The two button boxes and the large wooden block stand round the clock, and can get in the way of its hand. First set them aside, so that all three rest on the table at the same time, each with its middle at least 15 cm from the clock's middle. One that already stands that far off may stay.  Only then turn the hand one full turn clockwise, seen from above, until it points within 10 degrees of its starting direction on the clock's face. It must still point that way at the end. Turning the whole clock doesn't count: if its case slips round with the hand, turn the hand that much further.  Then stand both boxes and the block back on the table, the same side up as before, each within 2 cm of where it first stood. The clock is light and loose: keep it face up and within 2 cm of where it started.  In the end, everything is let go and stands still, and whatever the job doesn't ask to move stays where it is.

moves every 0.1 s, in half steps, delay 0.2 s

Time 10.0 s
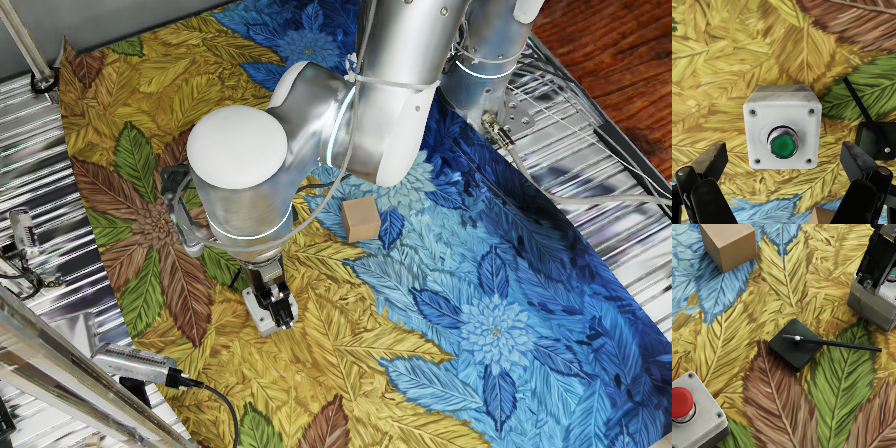C563 R479729329500600500548500412091e537566409

R503504499
hold
hold
hold
hold
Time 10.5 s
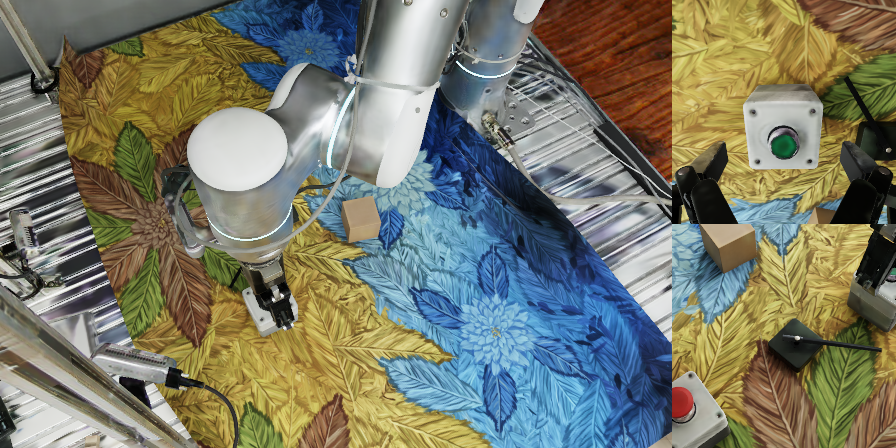C563 R479729329500600501548500412091e537567408

R500510500
R502522501
R501528503
R503528506
R503524504
R503522504
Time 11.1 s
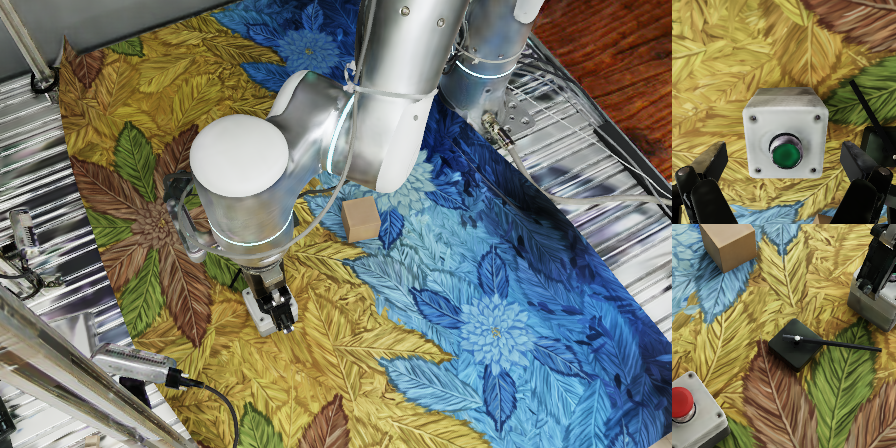C563 R479733328500600500548500412091e536568407

R501518503
R501516503502498501491
R501514503502498501491
R502508501500500500460
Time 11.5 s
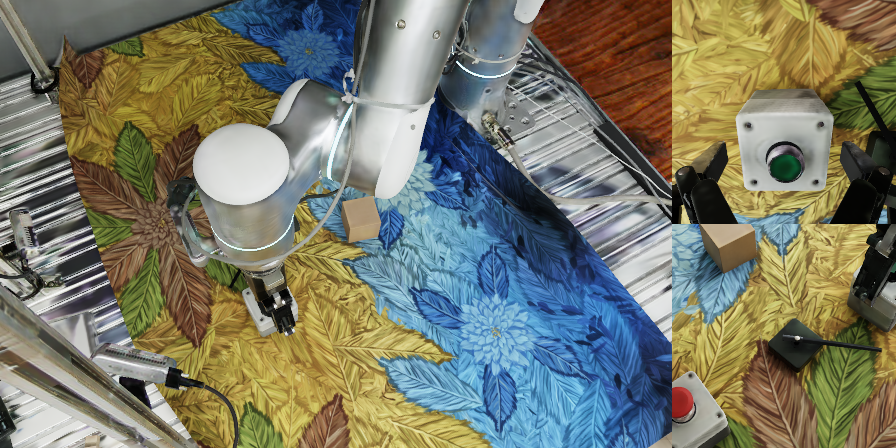C563 R479736329500600501549501413090e535569405

R501502503500500500460
R499500502500500500460
R501496503500500500460
R501490503500500500460
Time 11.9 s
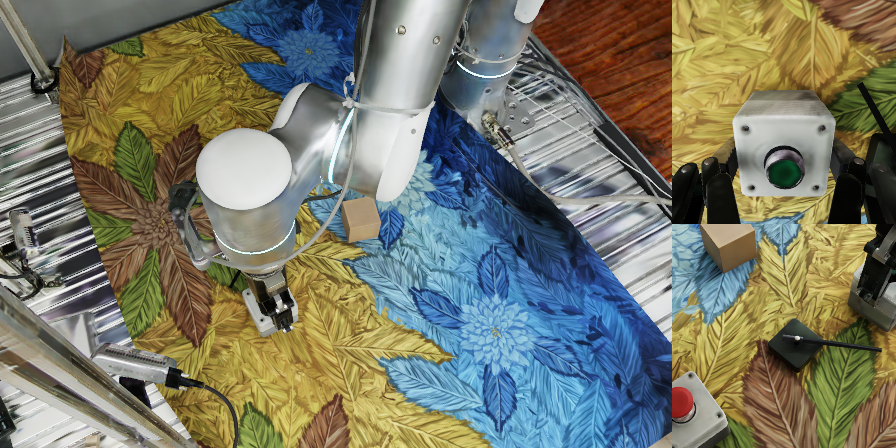C563 R479737329500600501549501413071e535570404

R499484502500500500460
R500476491
R501470482
R498470478
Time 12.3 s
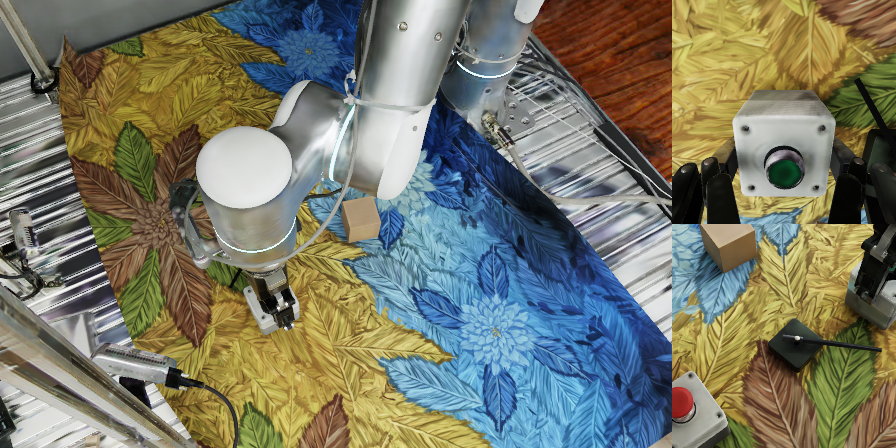C563 R480736330500600502549502413071e535569405

R498480483
R499490490
R502496496
R501496498
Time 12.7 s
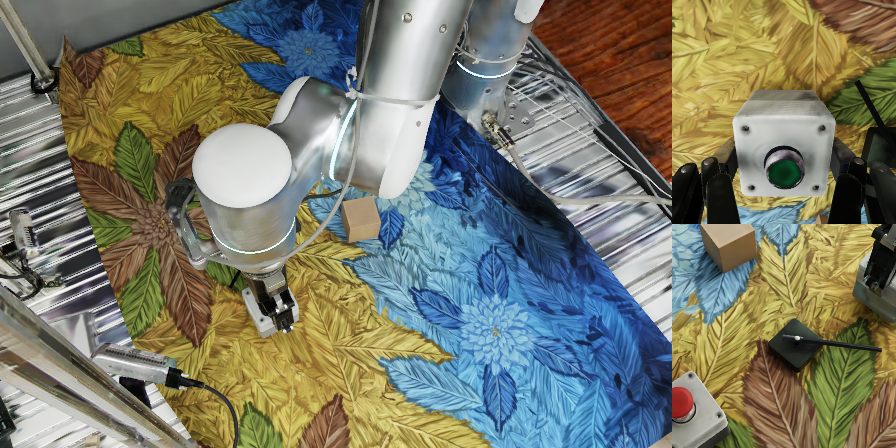C563 R480733327500600501549501413071e536568406

R501496498
hold
hold
hold
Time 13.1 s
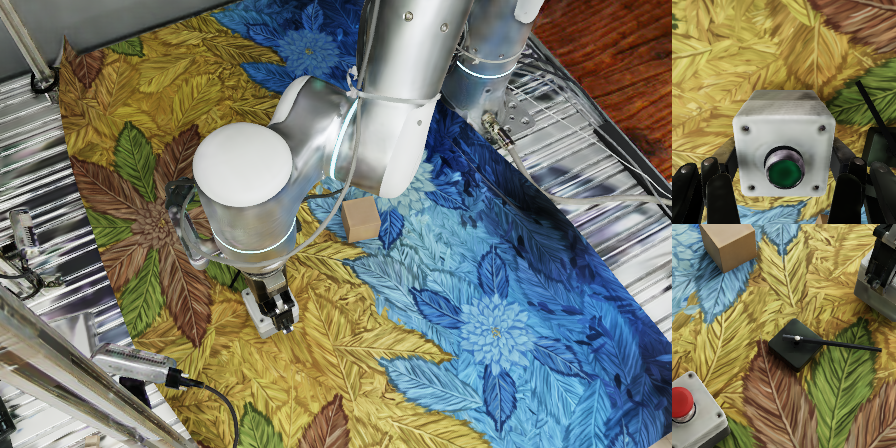C563 R480732327500600501549501413071e536568406

hold
R502508492
R503514481
R504520475
R502520471
R500516479
